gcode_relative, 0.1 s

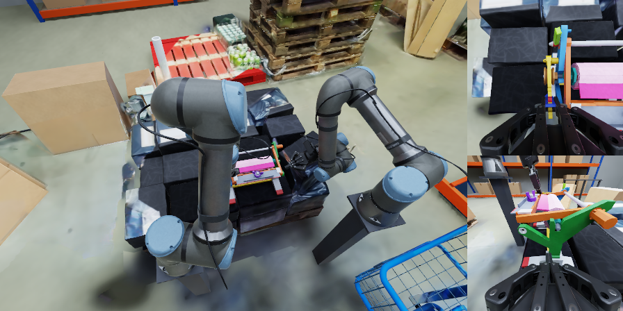R 366 -183 115, 0 87 -50, 100 0 0, 0. L 329 167 185, 28 2 -96, 1 -100 -2, 21. Camera -264 245 1146, 59 -12 -79, -22 -98 -1

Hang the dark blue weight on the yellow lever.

T2 G91 G1 X0.6 Y0.2 Z0.1 A0.0 B0.0 C0.0 S0.1
